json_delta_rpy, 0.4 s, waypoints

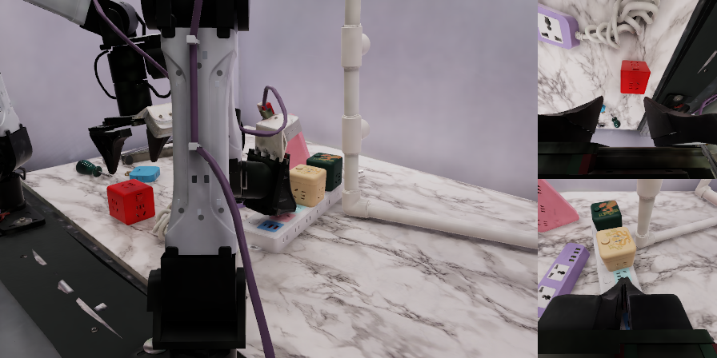R 342 -87 48, 96 2 -30, 2 -100 0, 0. L 186 150 100, 2 -17 -99, -100 -9 -1, 80. Camera -208 -612 369, 65 68 -34, 73 -69 0

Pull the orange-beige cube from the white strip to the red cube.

{"right": {"position": {"x": -8.3, "y": -4.5, "z": -15.5}, "rotation": {"roll": -2.0, "pitch": 2.0, "yaw": 1.4}}, "left": {"position": {"x": 53.1, "y": -45.7, "z": 14.4}, "rotation": {"roll": -17.0, "pitch": -3.5, "yaw": 2.0}}}
